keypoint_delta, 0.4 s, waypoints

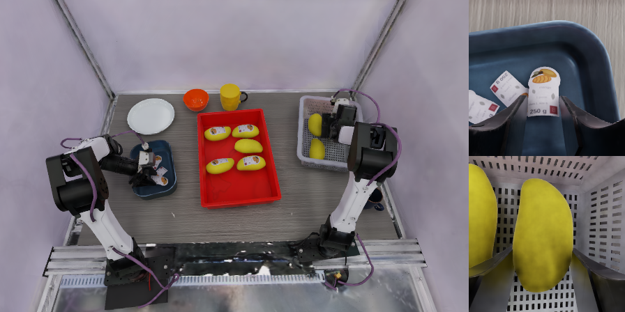R 421 888 672, 22 64 74, 97 -19 -12, 56. L -294 872 443, 78 62 8, 11 -1 -99, 36. Camera 923, 0 85 52, 100 0 0

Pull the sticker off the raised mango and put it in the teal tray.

R501502499542493493465508503 L499501500498498536506498464
